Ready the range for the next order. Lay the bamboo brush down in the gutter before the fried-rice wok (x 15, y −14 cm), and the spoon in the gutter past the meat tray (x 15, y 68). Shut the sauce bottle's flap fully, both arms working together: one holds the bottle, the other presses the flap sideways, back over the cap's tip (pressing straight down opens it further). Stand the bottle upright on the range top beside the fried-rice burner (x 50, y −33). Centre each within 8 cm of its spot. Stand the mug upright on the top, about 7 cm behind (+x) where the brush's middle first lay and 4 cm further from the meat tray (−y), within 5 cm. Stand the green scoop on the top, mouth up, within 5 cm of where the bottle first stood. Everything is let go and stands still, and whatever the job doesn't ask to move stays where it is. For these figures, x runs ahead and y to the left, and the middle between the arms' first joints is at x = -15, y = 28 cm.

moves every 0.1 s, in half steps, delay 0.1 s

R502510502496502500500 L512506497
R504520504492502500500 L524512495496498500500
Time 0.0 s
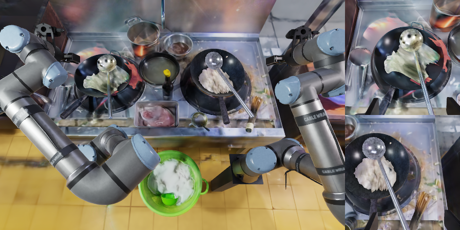C565 R615678392498588548600500502088 L386679394499588548600501501087

R512548507482506503500 L557526488492496498500
R519574511474508506500 L587540483486494497500
R529614516460514508495 L629560474480492495493
R537646520449518511495 L660574466476490493493
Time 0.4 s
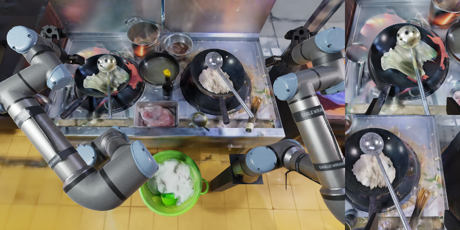C565 R616684393498591541600502500088 L393683392499590544600500502087

R544674523437520512492 L682586461472488494489
R548692525431522514490 L696592458470486494489
R550702525427524514491 L702596456470486494491
R552704527427526516494 L706598455470486496492
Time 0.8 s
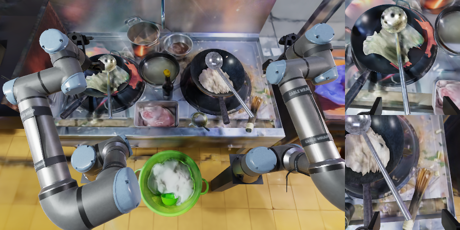C565 R621706396496599516599505490082 L416693388500595533600497508077

R554706527425526517492 L708598455470486496492
R554708529425526517495 L710598453470486496493
R554708529425526517493 L710600453468486494492
R552708529425526517494 L712600453468486494493
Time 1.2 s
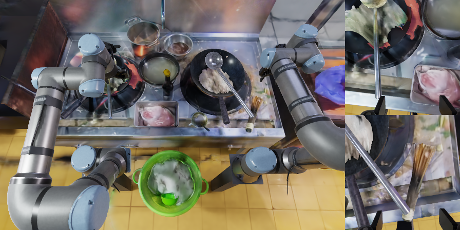C565 R628731400490598485597507477076 L441705383501598520599496514070

R552704527425526515493 L712598453468486494492
R550700527427524514495 L712598453468486494492
R544680523435522514494 L712598453470486494491
R539660522441520512500 L712598453470486494492
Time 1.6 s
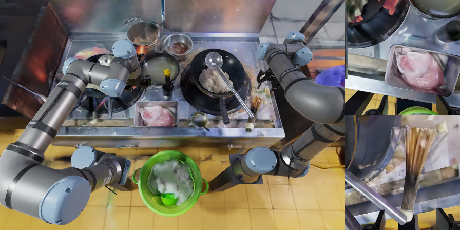C565 R634755403481588457594504466070 L466717378503600506598496520063

R531624516454516509500 L712598453470486494492
R523592513466512506500 L712598453468486494493
R515558509478508505500 L712598453468486494492
R508534506488504503500 L712598453468486494493
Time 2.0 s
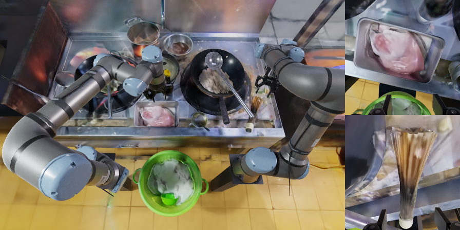C565 R637769405475579443591500460067 L491729372506600494596496527055

R504518504494502502500 L714598453468486494491
R502510502 L714598453468486494492
R502504502 L712598453467486492492
L712598453467486492493
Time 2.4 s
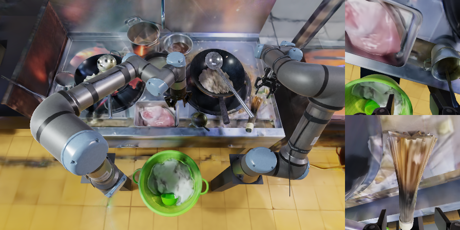C565 R638771406474577442591500459067 L516741367509598481595498533047

L696590456472486494493
L680584461474488494494
L642566469480490495500
L609550475484492497500
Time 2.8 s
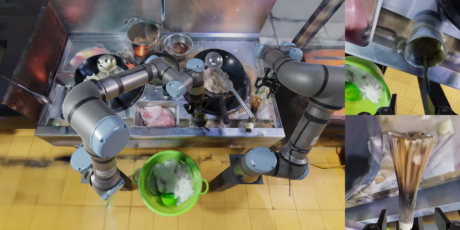C565 R638771406474577442591500459067 L539751362513594470592499538041

L571532484490494499500
L541520489494496498500
L524510495
L512506497
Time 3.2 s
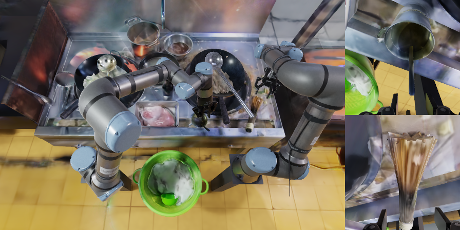C565 R638771406474577442591500459067 L547755360515593466592500540040

L506502500
L504500500
hold
hold
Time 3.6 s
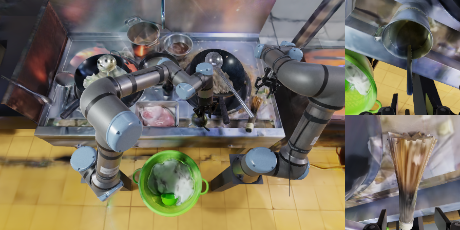C565 R638771406474577442591500459067 L548755360515593466591500540040

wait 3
R497508490 L502510496
R497516482 L504518492
R494536464500502500500 L507540484
R489554447 L511560475498502500500
R482570437 L512574469
R478578431 L516584465
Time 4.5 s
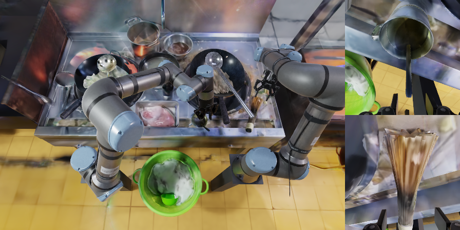C565 R637776401473577442591500458067 L549760358515593466592500540040

R474584431 L516588465
R470586432 L516590463500502502500
R475574443 L514578469
R477560453 L510564473
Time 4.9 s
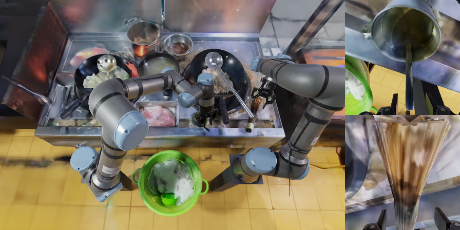C565 R634786393473577442591500458067 L552770354515593465592500539040

R484542469500500500460 L507546482500502500460
R489528479500500500460 L503530488500502500460
R493516488500500500460 L502518492500500500460
R498510494 L500510496
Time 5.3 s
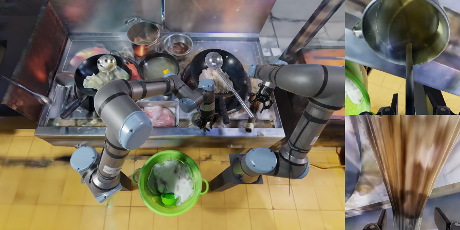C565 R632790389473577442591500458059 L553775352515593465592500539027

R498506498498500500460 L500506498500500500473
R500504498498500500460 L498504498500500500488
R500498498498500500460 L500490494500500500488
R502492500498500500460 L501478488500500500488
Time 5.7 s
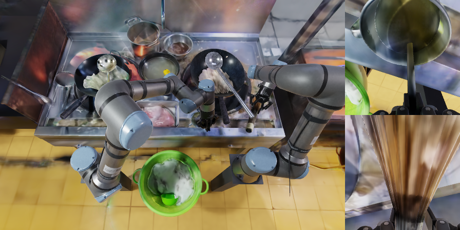C565 R632791389473577442591500458042 L553776352515593466592500539012

R502488500500500500460 L508444473
R504482500 L514412463
R504484502 L521384453
R504486502 L525366446
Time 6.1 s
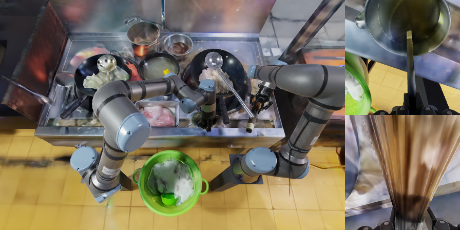C565 R632789388473577442591500458042 L554770348515593465592500539012

R502492502 L525358442
R502494502 L524356440
R502496502 L521376449
L518398459
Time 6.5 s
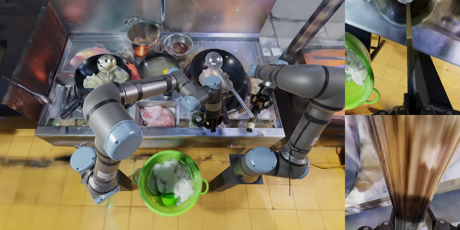C565 R633788388473577442591500458042 L557753342515593465592500539012

L512430473
L507456484
L504474492
L502484496
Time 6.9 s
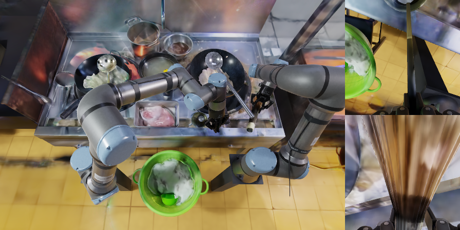C565 R633788389473577442591500458042 L558746338515593465592500539012

L502490498
L500492500
L500494500
L500496500
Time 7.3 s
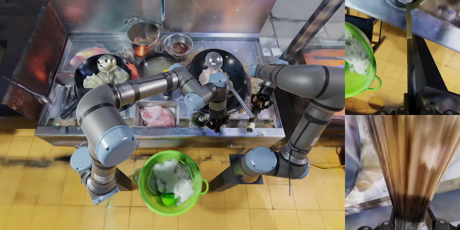C565 R633788389473577442591500458042 L558745338515593465592500539012

hold
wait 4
R496500496498508500490 L488500503500504500490
R494500492498516498490 L478498505502508500490
R485500483498536498490 L445494513504520500490
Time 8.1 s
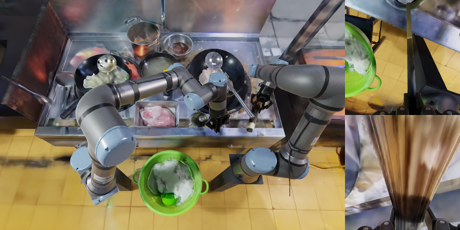C565 R632788389473577442590500457042 L558744338515593466592499538012

R480500475498554496490 L413492521508532500490
R474498470500568496490 L370488532512548499490
R472498466500578496490 L336484540516560497490
R470498462500584496490 L308480546518570497490
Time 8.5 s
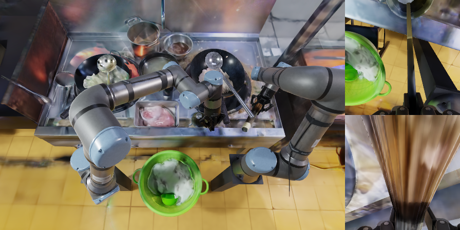C565 R630789385461577449578498438042 L547743341510594467597498524012

R470498462498586496490 L291478549520576497490
R470496462498588496490 L279476552520580497490
R470496462498588494490 L275476552522582497490
R470500462498586494490 L271476552522582497490
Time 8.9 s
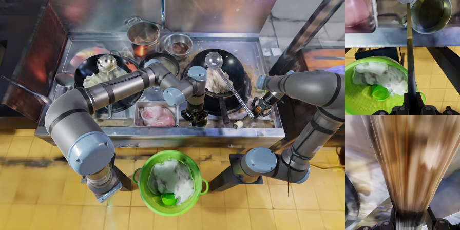C565 R626789381447578465551496414042 L521740347503596474600495492012

R470504464498584492490 L271476550522584497490
R472512466495576488490 L271478548520584497490
R476520467495570484490 L271480548520584495490
R478530471493560482490 L268484544518586495490
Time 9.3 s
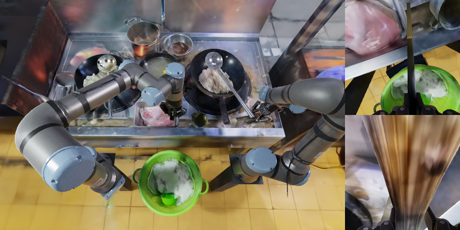C565 R623790376442580483519493402042 L494737354497598483591496458012

R482540475493552480490 L268488540518586493490
R487542483495536484490 L268492536515588491490
R491542489497524490490 L267496530513590489490
R496532492498514494514 L269500526511590489490
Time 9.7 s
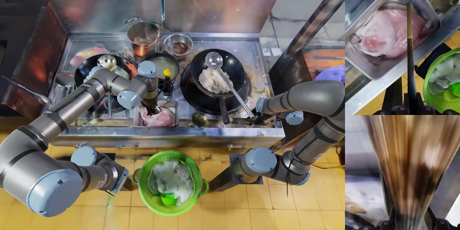C565 R621795374446583492499490401042 L466735359496600491569497428012

R496522494498508498508 L269504522509592487490
R498514494498504498508 L269508516507592488490
R498508496498502500507 L268512512505594486490
R506494498498500500507 L262514511505598484490
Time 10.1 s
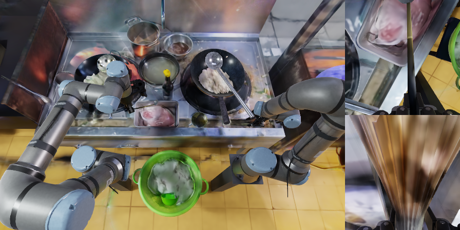C565 R620797373446584493495489401053 L440735362499600496539497408012

R514480501 L256516509505602484490
R534448504 L248516509505604482490
R553418509 L238518508505608482490
R565386510502500498500 L246536510505604482490
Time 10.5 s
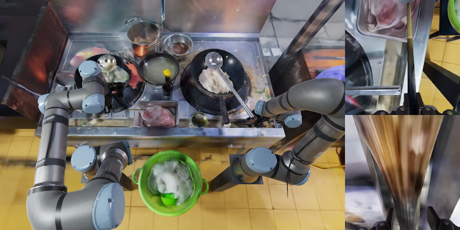C565 R623794373446584493495489401049 L418736364503600497509497400012

R573362510 L256556509505598482490
R561334510507500492500 L286596511503584484490
R549312509509500487500 L318632511503568486490
R519300509515500481500 L363666512501546488490
